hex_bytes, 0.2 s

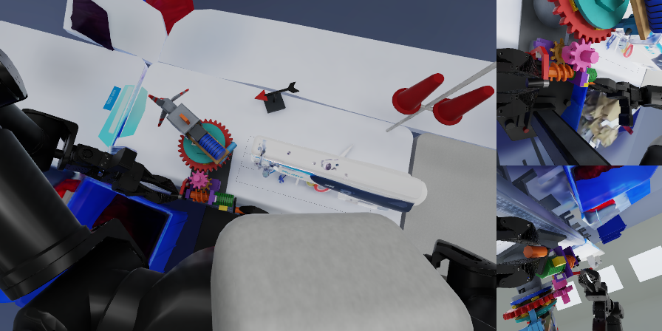R -19 793 14, -92 10 37, 7 -91 41, 19. L -223 723 59, 69 67 -29, -15 -26 -95, 15. Camera 863, 0 98 20, 100 0 0

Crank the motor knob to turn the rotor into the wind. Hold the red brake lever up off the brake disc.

7877FB81D800800800F6A800800800800800800FFF
